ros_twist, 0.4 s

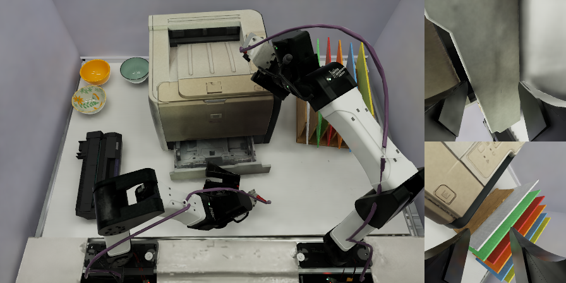R 386 -137 335, 78 15 -61, 58 -55 60, 50. L 236 43 49, 87 -12 -48, -47 9 -88, 65. Camera -167 46 958, 50 0 -87, 0 -100 0

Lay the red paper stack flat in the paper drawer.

right_twist: {linear: {x: 0.161, y: -0.219, z: -0.075}, angular: {x: 0.52, y: 0.18, z: -1.20}}
right_gripper: {position: 0.027}
left_twist: {linear: {x: -0.215, y: -0.011, z: 0.016}, angular: {x: -0.05, y: 0.09, z: -0.16}}
left_gripper: {position: 0.063}
